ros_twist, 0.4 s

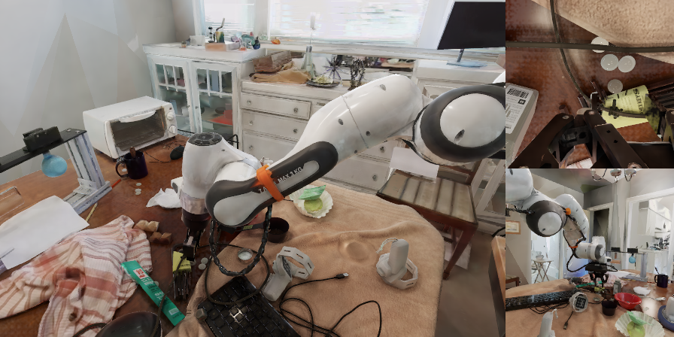R 802 176 56, 17 8 -98, -44 90 0, 49. Camera 386 533 625, 45 -73 -51, -85 -52 -1

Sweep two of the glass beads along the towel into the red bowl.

twist: {linear: {x: -0.038, y: -0.018, z: -0.081}, angular: {x: -0.01, y: 0.01, z: -0.24}}
gripper: {position: 0.049}
